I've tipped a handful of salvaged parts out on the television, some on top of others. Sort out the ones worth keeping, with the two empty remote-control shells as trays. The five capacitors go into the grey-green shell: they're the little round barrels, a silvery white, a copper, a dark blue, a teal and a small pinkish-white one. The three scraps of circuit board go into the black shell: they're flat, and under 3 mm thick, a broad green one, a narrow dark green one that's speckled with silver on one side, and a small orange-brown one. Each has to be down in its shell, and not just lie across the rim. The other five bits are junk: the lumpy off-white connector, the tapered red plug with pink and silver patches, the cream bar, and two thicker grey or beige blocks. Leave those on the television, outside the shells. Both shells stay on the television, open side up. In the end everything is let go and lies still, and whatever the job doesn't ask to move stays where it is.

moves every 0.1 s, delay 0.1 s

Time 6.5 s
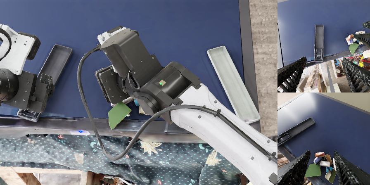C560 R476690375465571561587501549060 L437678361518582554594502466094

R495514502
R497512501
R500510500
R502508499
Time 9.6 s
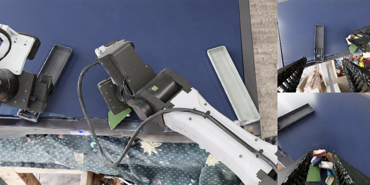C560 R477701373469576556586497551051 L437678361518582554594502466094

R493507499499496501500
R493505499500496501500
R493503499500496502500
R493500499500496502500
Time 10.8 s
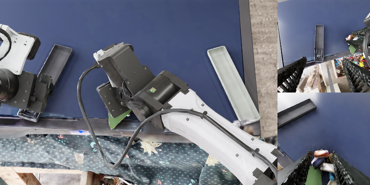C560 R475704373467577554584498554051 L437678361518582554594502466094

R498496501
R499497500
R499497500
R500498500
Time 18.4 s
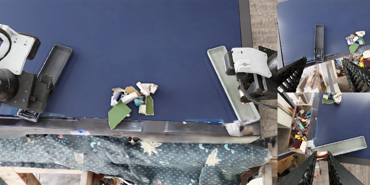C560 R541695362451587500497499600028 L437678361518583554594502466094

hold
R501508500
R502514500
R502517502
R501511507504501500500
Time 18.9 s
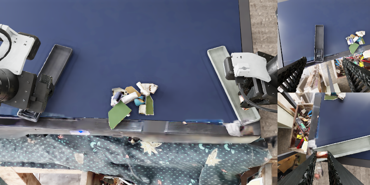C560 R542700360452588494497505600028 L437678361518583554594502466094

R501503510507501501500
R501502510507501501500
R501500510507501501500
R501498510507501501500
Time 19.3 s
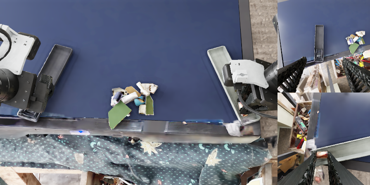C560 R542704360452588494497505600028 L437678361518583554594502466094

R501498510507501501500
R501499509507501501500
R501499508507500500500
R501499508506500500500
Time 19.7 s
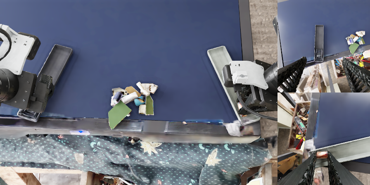C560 R542704360451587495498504600028 L437678361518583554594502466094

R501499508506500499500
R501499508506500499500
R502499508506500499500
R502499508506500499500
R502498508505500499500
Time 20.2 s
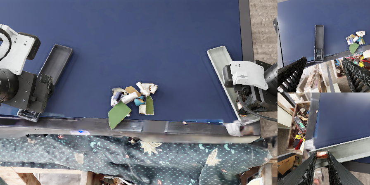C560 R542704360451587496498503600028 L437678361518583554594502466094

R502499507504500499500
R502498505503500499500
R502498501
R502498499
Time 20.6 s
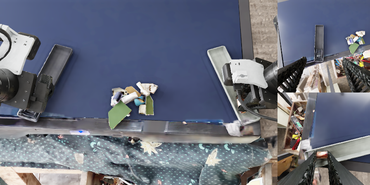C560 R542704362451587499498499600028 L437678361518583554594502466094

R502498499
R502498499
R502498499
R502498499
R502498499
R501498499
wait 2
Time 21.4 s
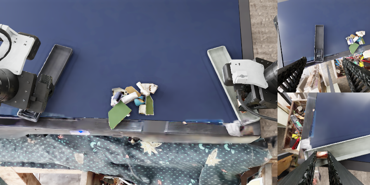C560 R542704362452588500497499600028 L437678361518583554594502466094

hold
hold
R499499499499500500514
R499499499499500500507
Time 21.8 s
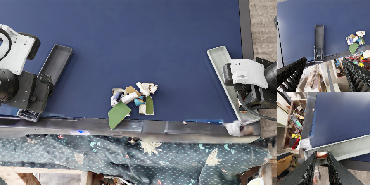C560 R542704362452588500498499600031 L437678361518583554594502466094

hold
R499498499
R499499499
hold
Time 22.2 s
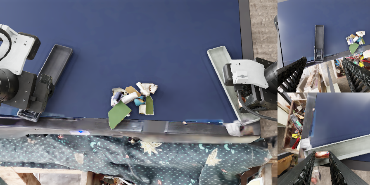C560 R542704362452588499498499600035 L437678361518583554594502466094

R499498500
R499479499506500502500
R499460497511500502500
R500443495516500503500
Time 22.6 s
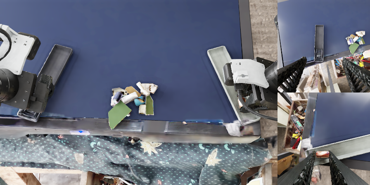C560 R542701362452588502498496600035 L437678361518583554594502466094

R500436493518500503500
R500459494511500503500
R500485497504500502500
R484505502498503502504
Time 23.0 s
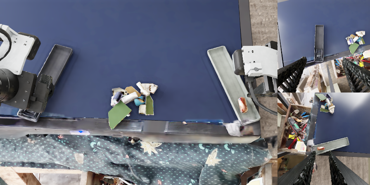C560 R543682360450585517498479598035 L437678361518583554594502466094

R469509506497505504500
R456509509496508505500
R459510509497506505500
R458511513498508505505
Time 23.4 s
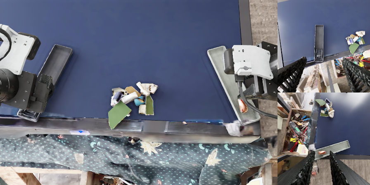C560 R534681358448584516501483598038 L437678361518583554594502466094

R458512517498510506505
R452514519498511506500
R458516517498509505500
R458518519498509505506
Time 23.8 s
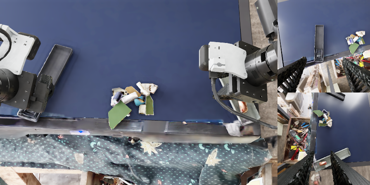C560 R522680359445582518509485598042 L437678361518583554594502466094

R457517521498511505506
R450517522498511506500
R456514520499509505500
R455511522501510506505
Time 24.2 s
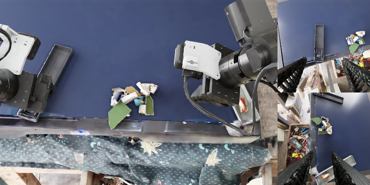C560 R511683360444581518516489598048 L437678361518583554594502466094

R455509523501511507505
R448509524502511507500
R454510521502509506500
R454511521502510506505
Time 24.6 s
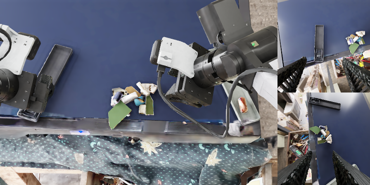C560 R500683362442578521524491597052 L437678361518583554594502466094

R453511522501511507505
R449509523502511508500
R454510521502510507500
R461516519502508505500
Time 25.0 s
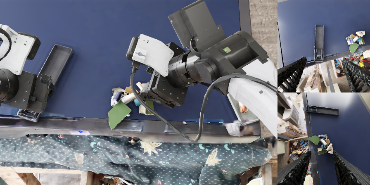C560 R489684363440576525531494595056 L437678361518583554594502466094

R468519520502508504500
R471521520502507503500
R473521518501506503500
R474519516502504503500
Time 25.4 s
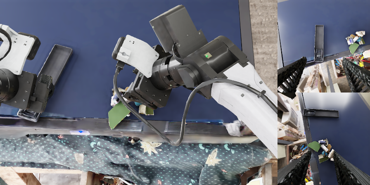C560 R484687365441577526536496593056 L437678361518583554594502466094

R476517515502504503500
R478516514503503503500
R478516514503503503500
R477516514503503503500
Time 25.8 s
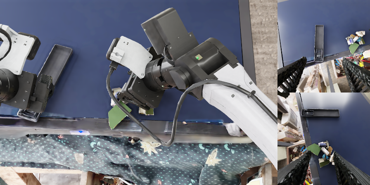C560 R482689366442577527538497592056 L437678361518583554594502466094

R477516514503503502500
R479515513503502502500
R482513512503502502500
R485513510503501502500
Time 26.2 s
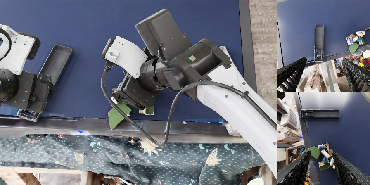C560 R480690366442577527539497592056 L437678361518583554594502466094

R486513510503501502500
R486514510503501502500
R486514510503501502500
R487513509502501502500
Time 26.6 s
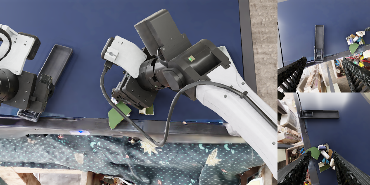C560 R479691367442576528540497592056 L437678361518583554594502466094

R490509507
R494502506502501502500
R497496505503501502500
R499495503
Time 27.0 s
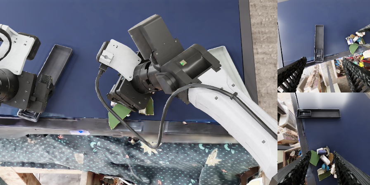C560 R476694369441576529541497591056 L437678361518583554594502466094

R501498500
R502500498
R502499497
R502495498
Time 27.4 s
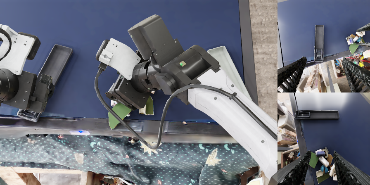C560 R476695370441575530541496591056 L437678361518583554594502466094

R502495498
R501495498
R501495498
R501494498
R501495498
R500503497499499499495
R499509496498499498495
R499514495497499498494
R498518495497499497500
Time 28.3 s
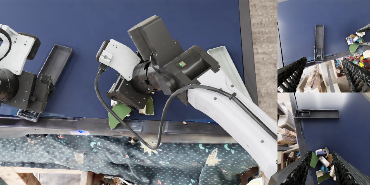C560 R476695369441575530541496591051 L437678361518583554594502466094

R499517496497499497500
R499516498497499498500
R500519499497500498500
R500522499496500497500
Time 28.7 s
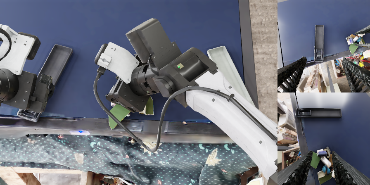C560 R475697368442576529540496591050 L437678361518583554594502466094

R500524499496500497500
R499523500496500497500
R499524500496500497500
R499524501496500497500
R499524501496500497500
R499524500496500497500
R499524500496500497500
R499524501496500497500
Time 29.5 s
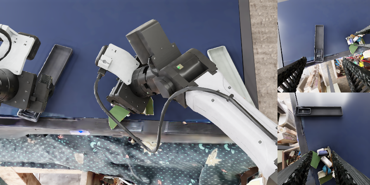C560 R476698368442577528540497591050 L437678361518583554594502466094

R499522500497500497500
R499514500
R499502500
R499496500
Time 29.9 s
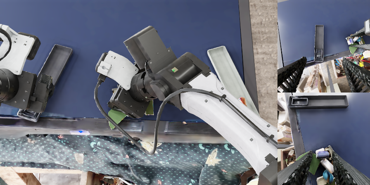C560 R475705368444579525540499592050 L437678361518583554594502466094

R500495500
R500495501
R500495501
R500496500
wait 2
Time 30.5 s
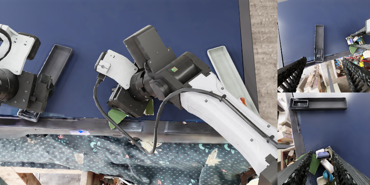C560 R475704368444579526540498592050 L437678361518583554594502466094

hold
R501500499499500500495
R501500499499500500495
R501499500500500500492
R500499500500500501492
R500499500500500501492
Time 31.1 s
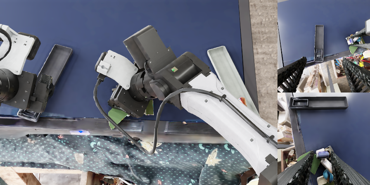C560 R475704368444579526540499592039 L437678361518583554594502466094

R500499500500500501492
R500499500500500501492
R500499500500499501492
R500499500500499501492
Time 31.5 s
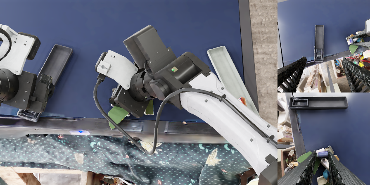C560 R475704368444579526540499591030 L437678361518583554594502466094

R500499500500499501492
R500499500500499500492
R500498500500499501492
R500498501500500501495
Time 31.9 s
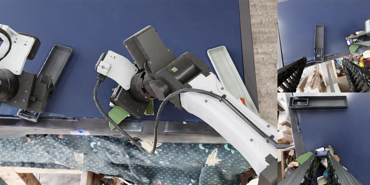C560 R475704368444579525540499592025 L437678361518583554594502466094

R500498501500500501506
hold
hold
R500484500503500502500
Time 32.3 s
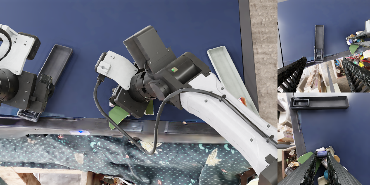C560 R475704367444579525540500592025 L437678361518583554594502466094

R501469499505500504500
R501461498507500504500
R501446499509500506500
R501437499511500508500
R503442500510500507500
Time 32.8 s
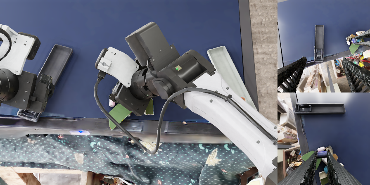C560 R476696367441576528540497592025 L437678361518583554594502466094

R502457500507500505500
R501473501505500503500
R515484502504497500500 L514503498500503501492
R530486504504494497500 L529505496500507502492
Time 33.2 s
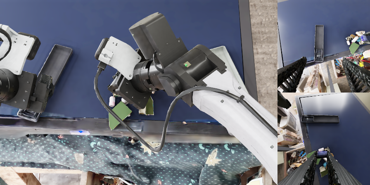C560 R476689366439573530539495592025 L438678361518583554594502466091

R543487505504492495500 L541508494499510502495
R538487504503494495500 L530507496500508502500
R539489500502493494500 L527508497500507502491
R539492496502490493500 L529510498500507502491
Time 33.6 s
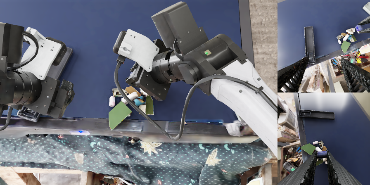C560 R488687371440574530536491593025 L449680358523583550589503455082

R545493494502488492500 L537511498501509503495
R536491495502491494500 L531510500501507502500
R540490496502491494500 L529512501500507502492
R540491494502490494500 L530513502500507502492
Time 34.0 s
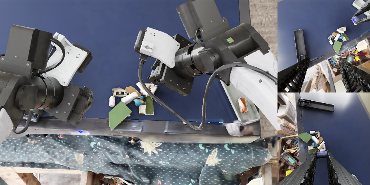C560 R499688372443578527528488595025 L460681355526584548584504446074

R545492494502489493500 L537515501500509503500
R536490494502491494500 L531510502501507502500
R538489494503491494500 L525516505500505502495
R538487493503489494500 L519522509498503503495
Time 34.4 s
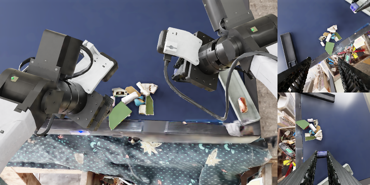C560 R510690373447581523520486597025 L470686353529586543579504438068

R544485494504488494500 L522530510496504504500
R535484495503491495500 L518524508497503503500
R537488495503491495500 L512509508
R537490493502490494500 L506495509504500500500
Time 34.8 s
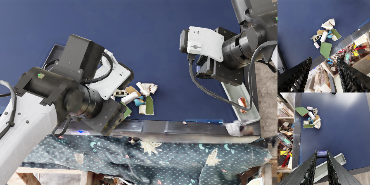C560 R522688374449583522512481597025 L475696354526590535576503435066

R539493493502489494500 L504492509505500499500
R534493494501491495500 L504492509505500499500
R526505494498493495500 L504494507504500499500
R516513493495493496500 L503495505
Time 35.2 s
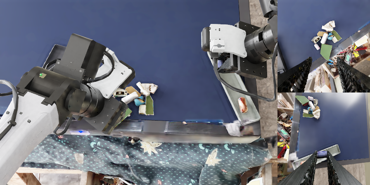C560 R532686375451584523505476597025 L475694355527589538576505436066

R511520493493494496500 L502497502
R510523495492496497500
R511525496491497497500
R511524496492498497500
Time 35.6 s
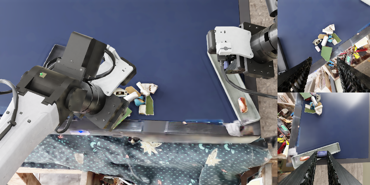C560 R534688375452586520500477597025 L476693356527588539576505436066

R509521496492498497500
R508520495492498498500
R509521495492498497500
R509521495492499497500
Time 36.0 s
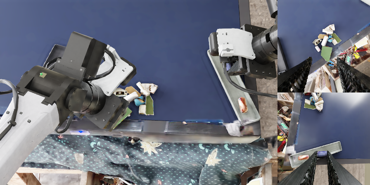C560 R535691376453586518498479598025 L476693356527588539576505436066

R508517494492499498500
R506514494493499498500
R506513494493499498500
R505513494493500498500
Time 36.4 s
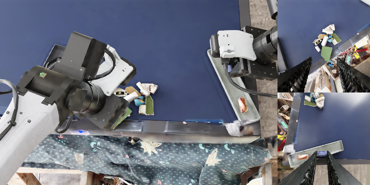C560 R536692376453587517497479598025 L476693356527588539576505436066

R505513494493500498500
R505512494494500499500
R504508495496500499500
R502503497
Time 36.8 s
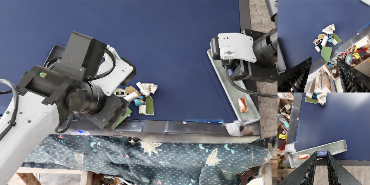C560 R537695375454588513497484599025 L476693356527588539576505436066

R500501498
R499501498
hold
hold
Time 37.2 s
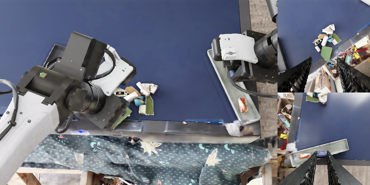C560 R538695375455588512497485599025 L476693356527588539576505436066

hold
R502510499 L502512500497501502484
R504517499 L504521501495503503484
R505517501 L505527502493504504492
R503500508507500501500 L503521502495503503500
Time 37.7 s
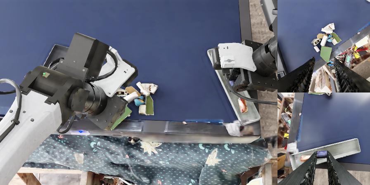C560 R539705371456590503497495600025 L476698356526590536576504435050

R502490512510500502500 L502515501496503502500
R502492511509500501500 L501510500498503502500
R502495510508500501500 L502512500497503502500
R502497510508501501500 L502514500496503502500
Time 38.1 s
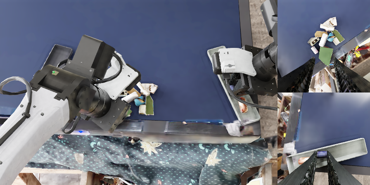C560 R539705371455589505496492600025 L477702356524591533576503435050

R502499510507501500500 L501514501496503502500
R502500510507501500500 L501510501497503502500
R502499510506501499500 L501509501498503502500
R502499510506501499500 L501509500498503502500
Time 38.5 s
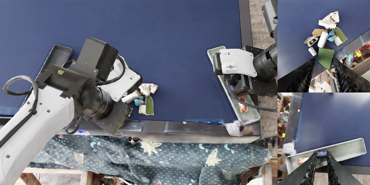C560 R539705371454588507496490599025 L477705357523592530576502434050

R502499510505501499500 L500509500498503502500
R502499510505501499500 L500507500498503501500
R502499509505501499500 L500505500499503501500
R502499507504501499500 L500504500499503501500
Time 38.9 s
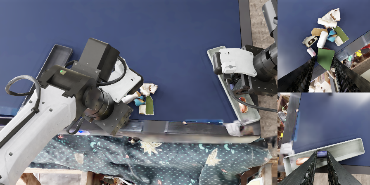C560 R538705373454588509497488599025 L477706356523593529575502434050

R503499505503501499500 L500504500499503501500
R503499504 L500504500499503501500
R503499502 L500504500
R502499501 L500503499
